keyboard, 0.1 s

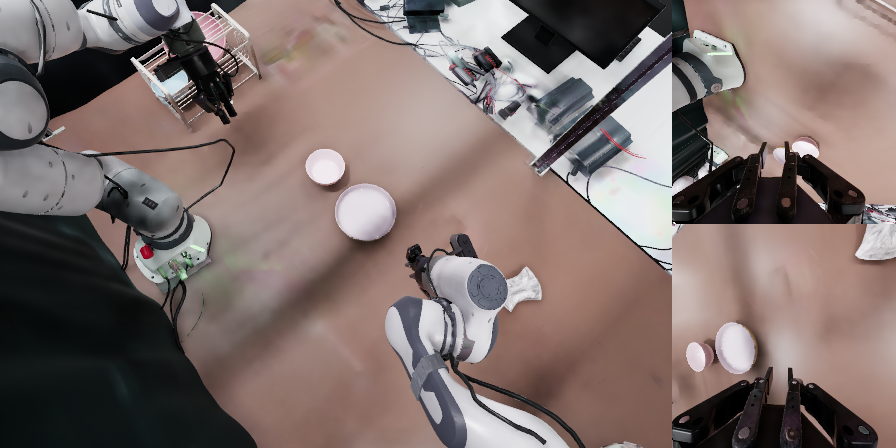R 192 905 184, -14 95 27, 41 31 -86, 26. L -283 819 575, 33 81 -48, 33 38 87, 31. Camera 1053, 0 95 32, 100 0 0

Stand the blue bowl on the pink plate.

R> x1 L> a3 w1 q1 x1
